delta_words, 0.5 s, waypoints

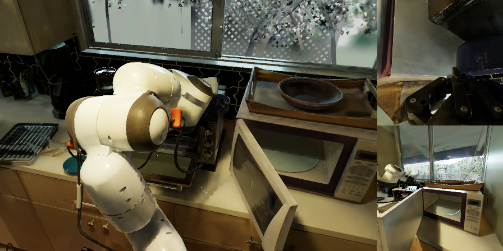R 156 559 998, 67 56 49, -54 -9 84, 6. Camera 862, 0 56 83, 100 0 0

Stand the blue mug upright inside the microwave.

R right 66 up 164 away 39 tipnear 6 ccw 6 tipleft 8 close 5
